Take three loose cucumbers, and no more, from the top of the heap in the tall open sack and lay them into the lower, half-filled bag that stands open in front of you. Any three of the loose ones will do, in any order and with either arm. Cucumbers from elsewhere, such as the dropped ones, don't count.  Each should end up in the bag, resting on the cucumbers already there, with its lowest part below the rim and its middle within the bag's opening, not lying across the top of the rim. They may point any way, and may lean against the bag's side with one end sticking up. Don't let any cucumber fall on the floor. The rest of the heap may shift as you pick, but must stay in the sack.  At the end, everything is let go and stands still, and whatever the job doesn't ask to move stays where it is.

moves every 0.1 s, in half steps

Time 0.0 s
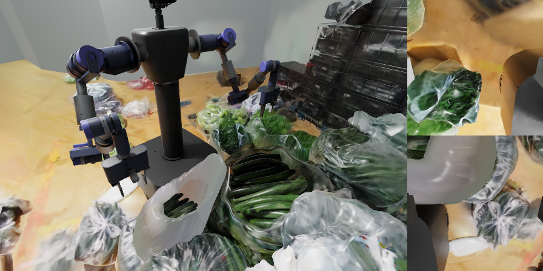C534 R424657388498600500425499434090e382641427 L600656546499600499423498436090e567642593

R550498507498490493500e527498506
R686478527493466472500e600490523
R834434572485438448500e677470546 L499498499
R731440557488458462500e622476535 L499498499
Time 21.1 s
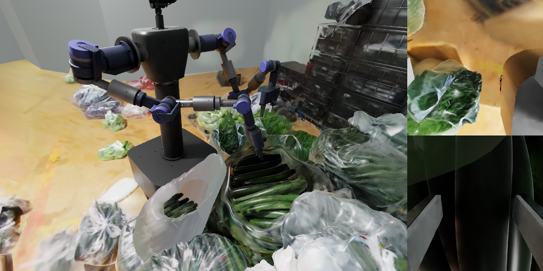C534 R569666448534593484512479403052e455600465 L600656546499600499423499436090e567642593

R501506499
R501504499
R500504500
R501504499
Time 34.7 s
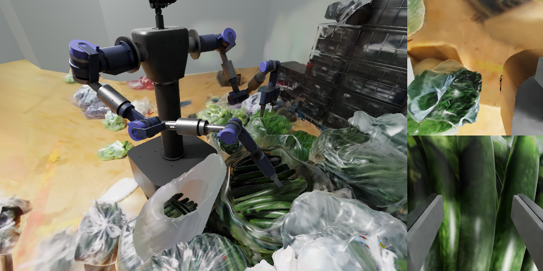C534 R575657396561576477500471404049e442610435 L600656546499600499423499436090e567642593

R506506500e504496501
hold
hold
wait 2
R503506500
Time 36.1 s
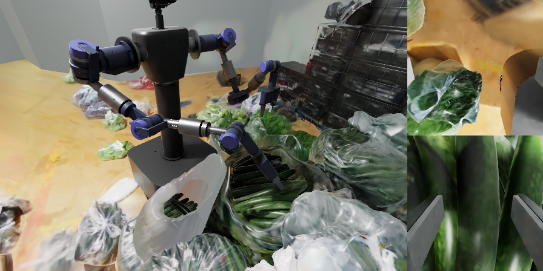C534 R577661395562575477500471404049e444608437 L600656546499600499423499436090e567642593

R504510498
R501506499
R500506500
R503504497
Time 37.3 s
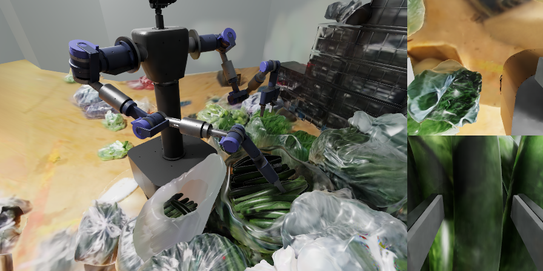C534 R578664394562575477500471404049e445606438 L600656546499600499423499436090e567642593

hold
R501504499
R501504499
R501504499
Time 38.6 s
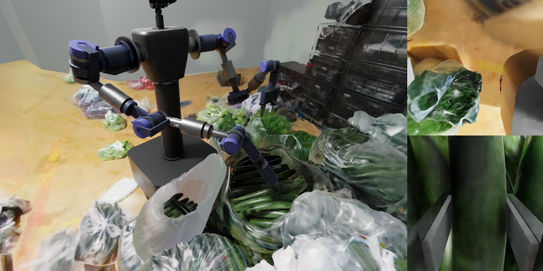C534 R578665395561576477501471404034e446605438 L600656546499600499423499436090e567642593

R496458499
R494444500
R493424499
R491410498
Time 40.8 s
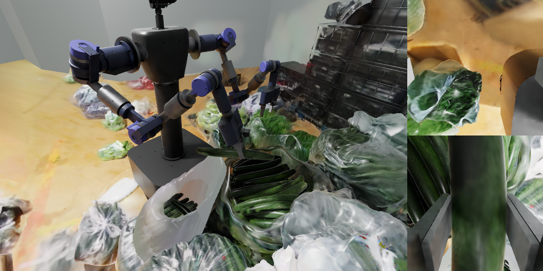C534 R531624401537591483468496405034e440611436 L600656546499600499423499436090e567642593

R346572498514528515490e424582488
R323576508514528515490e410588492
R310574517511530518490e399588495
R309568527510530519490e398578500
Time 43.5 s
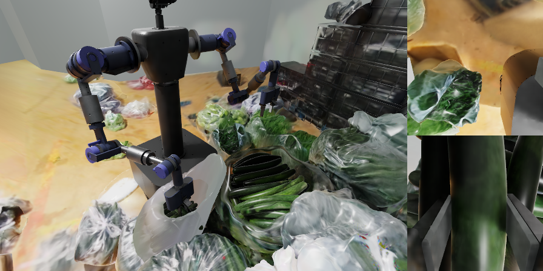C534 R470721401508599485436494423034e383648445 L600656546499600499423499436090e567642593

R493522502e495502503
R499504501
hold
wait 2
R500510500
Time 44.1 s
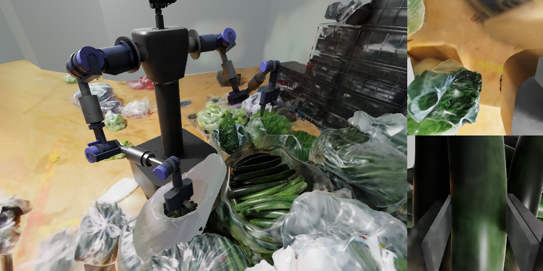C534 R470723401509598485436494423034e382648445 L600656546499600499423499436090e567642593

R500520500
R500522500
R500520500
R500516500
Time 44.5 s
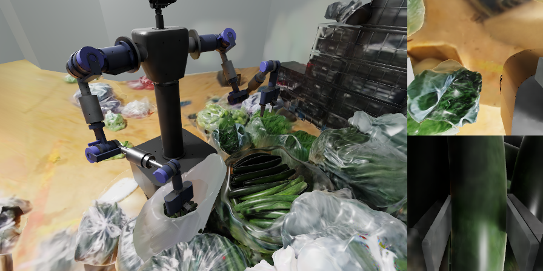C534 R470727400509598485436494423034e382648445 L600656546499600499423499436090e567642593

R499514501
R500512500
R500510500
R501506501500502500515
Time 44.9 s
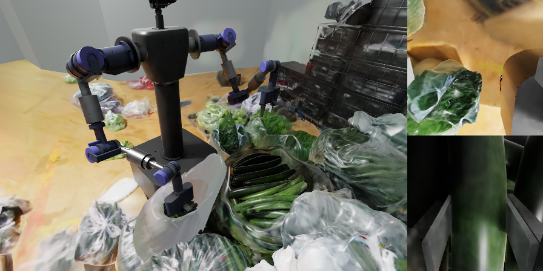C534 R470729400509598485436494424036e382648446 L600656546499600499423499436090e567642593

R500502500500502500515
R500500500501500499510
hold
hold
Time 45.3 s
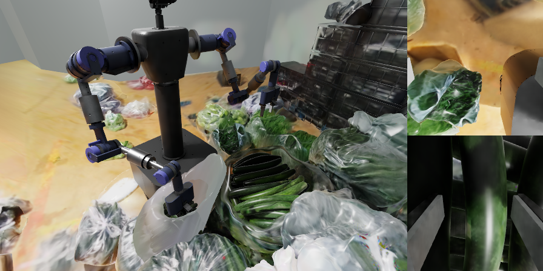C534 R471729401509598485436494423049e382648446 L600656546499600499423499436090e567642593

hold
R500480500
R500460500
R501440499
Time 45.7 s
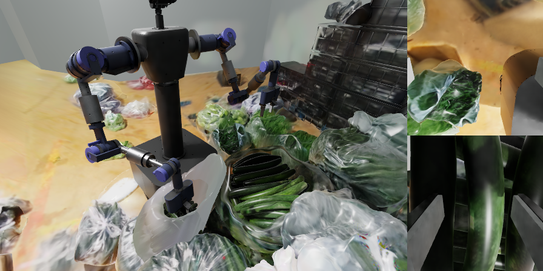C534 R470723401509598485436494423049e382648445 L600656546499600499423499436090e567642593

R501424499
R501410499
R503400497
R503398497
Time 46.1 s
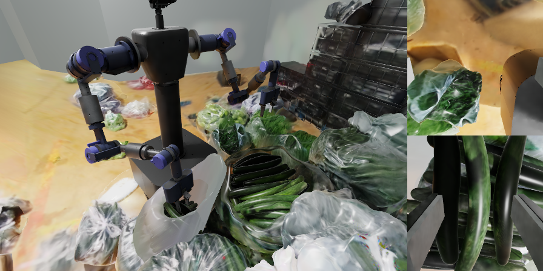C534 R471704401509599485436494423049e384647442 L600656546499600499423499436090e567642593

R501396499
R497394503500502497500
R495394509501506496500
R492398512503506494500
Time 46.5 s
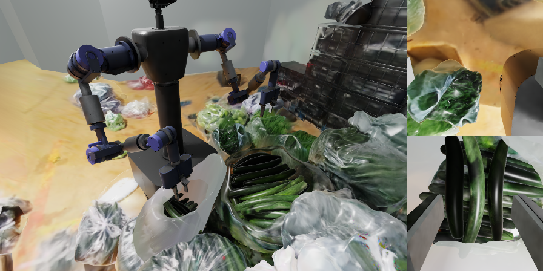C534 R470681402510598486434496425049e389645438 L600656546499600499423499436090e567642593

R492396512503506494500
R495412512503506494500
R496422510501504496500
R497458506
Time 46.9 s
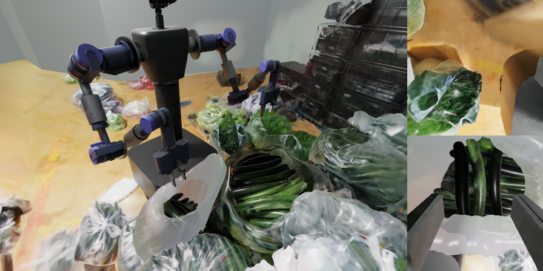C534 R469664404513598486431499428049e394642435 L600656546499600499423499436090e567642593

R500490500
hold
hold
hold
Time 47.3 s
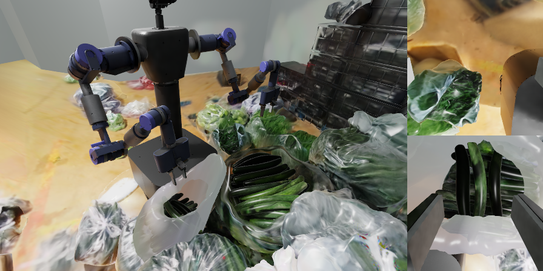C534 R469662404514598486431499428049e395641434 L600656546499600499423499436090e567642593

hold
hold
hold
hold
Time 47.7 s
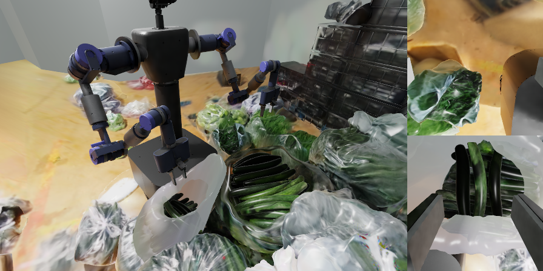C534 R469662404514598486431499428049e395641434 L600656546499600499423499436090e567642593

hold
hold
hold
hold
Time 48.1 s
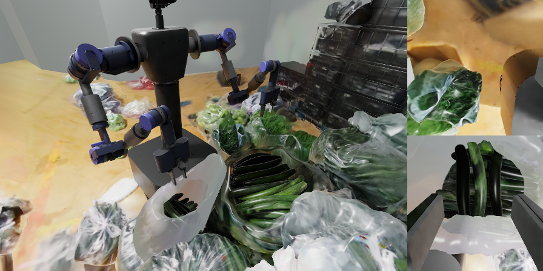C534 R469662404514598486431499428049e395641434 L600656546499600499423499436090e567642593

done
